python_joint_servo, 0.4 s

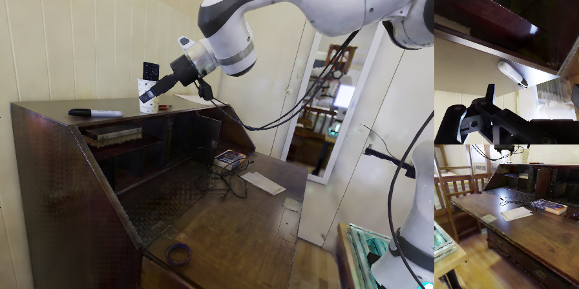R joints 9 17 -5 -101 56 153 -70, 779 99 318, 63 41 -66, -54 84 2, 88. Camera 366 587 421, 31 -90 -32, -91 -38 17
arm.servo_j([0.163, 0.290, -0.088, -1.768, 0.985, 2.675, -1.224])
arm.gripper.move(0.088)

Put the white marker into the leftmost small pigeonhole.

arm.servo_j([0.165, 0.307, -0.090, -1.742, 1.019, 2.685, -1.259])
